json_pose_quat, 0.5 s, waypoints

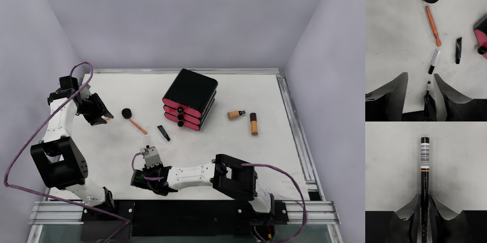R 148 123 18, 62 23 -75, 36 -93 2, 10. L 352 332 164, 42 -27 -87, 41 -79 45, 38. Camera -147 7 965, 51 0 -86, 0 -100 0
{"right": {"position": [0.148, 0.123, 0.018], "rotation": [0.057, -0.919, -0.175, -0.348], "gripper": 0.010}, "left": {"position": [0.352, 0.332, 0.164], "rotation": [0.192, 0.931, 0.257, 0.172], "gripper": 0.038}}

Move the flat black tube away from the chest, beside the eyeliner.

{"right": {"position": [0.145, 0.123, 0.020], "rotation": [0.061, -0.919, -0.173, -0.349], "gripper": 0.034}, "left": {"rotation": [0.193, 0.931, 0.257, 0.170]}}
